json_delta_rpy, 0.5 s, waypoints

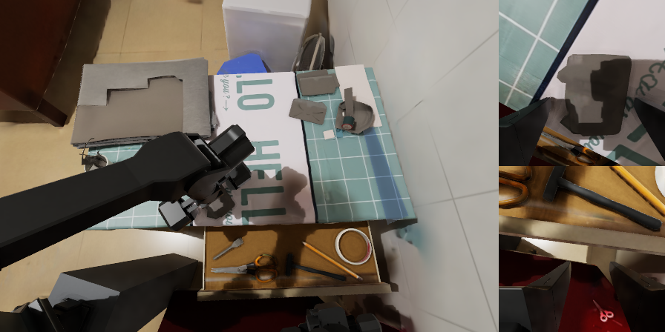R 131 -184 -54, 35 11 -93, 42 -91 5, 39. L 307 112 15, 0 0 -100, 78 -62 0, 86. Camera 242 5 519, 30 9 -95, 26 -96 0

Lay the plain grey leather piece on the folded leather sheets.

{"right": {"position": {"x": 0.0, "y": 0.1, "z": 0.0}, "rotation": {"roll": 0.0, "pitch": 0.1, "yaw": 0.0}, "grip": 0.46}, "left": {"position": {"x": -0.6, "y": 0.5, "z": -2.7}, "grip": 0.95}}
